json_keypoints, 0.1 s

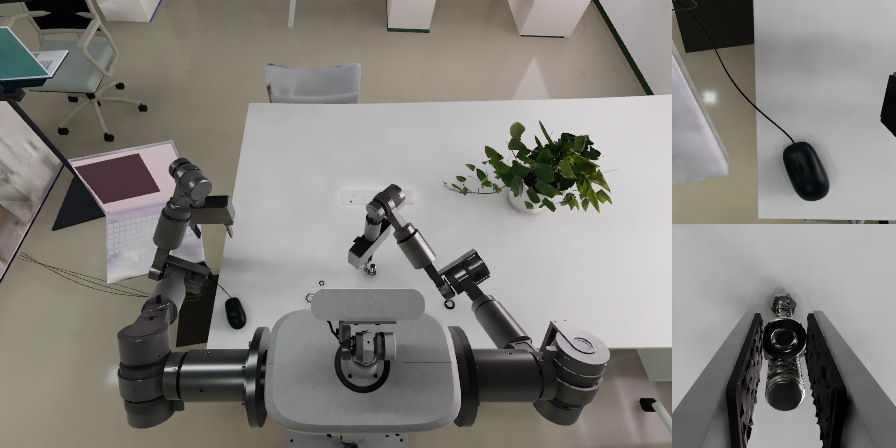R 445 -65 75, 1 0 -100, 76 -64 1, 18. L 474 429 209, 0 1 -100, 3 -100 -1, 94. Camera -126 45 1249, 52 0 -85, 0 -100 0
{"right": {"points": [443.3, -64.9, 195.2, 430.4, -52.4, 75.1, 459.3, -76.7, 75.4]}, "left": {"points": [474.7, 427.8, 328.8, 476.1, 371.6, 208.5, 472.3, 485.5, 209.2]}}

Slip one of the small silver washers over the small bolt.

{"right": {"points": [442.5, -65.8, 192.3, 436.8, -59.5, 72.2, 452.1, -72.4, 72.4]}}
